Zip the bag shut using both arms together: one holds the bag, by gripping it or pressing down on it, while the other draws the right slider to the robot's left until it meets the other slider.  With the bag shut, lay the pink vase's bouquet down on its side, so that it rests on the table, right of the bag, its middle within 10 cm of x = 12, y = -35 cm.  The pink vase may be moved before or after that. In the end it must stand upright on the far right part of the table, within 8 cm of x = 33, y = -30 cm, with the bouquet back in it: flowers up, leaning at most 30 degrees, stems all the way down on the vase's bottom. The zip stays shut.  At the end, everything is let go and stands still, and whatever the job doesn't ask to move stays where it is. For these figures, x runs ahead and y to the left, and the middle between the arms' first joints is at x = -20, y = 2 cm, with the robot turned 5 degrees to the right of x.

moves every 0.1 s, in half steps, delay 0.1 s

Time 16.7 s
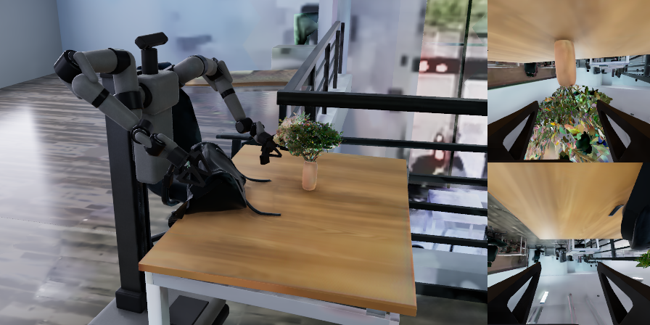C520 R468649629578560486520498598084e367560640 L545670752572530438566499575089e465593815

R485512476497494492506e494512492 L516506481496504495500
R482516468495496494500e494512492 L516506481495504496500
R477518475499500496500 L509506481496504498500
R475522483500500500500 L508504487
R486510481498500497500 L509502489498502497500
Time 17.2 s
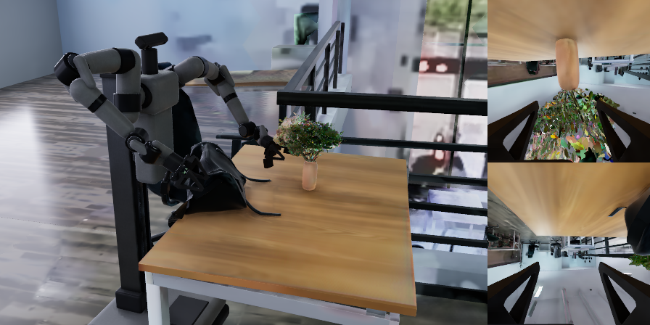C520 R466651626582556490513499599089e368562638 L548671748571527436567500574089e467597813

R488508484498498497500 L507502490
R487510485 L506504491498504497500
R488510487499498498500 L507502490
R492508489 L506502491
R490510490 L501500492
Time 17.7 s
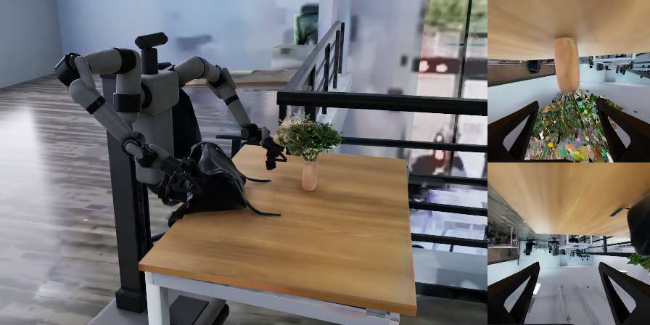C520 R465652623584554491510500599089e368562637 L550672747571525434568499573089e468600812

R491506494
R494504495
R493504493
R493504493
R493504493
R495504496
R496502498
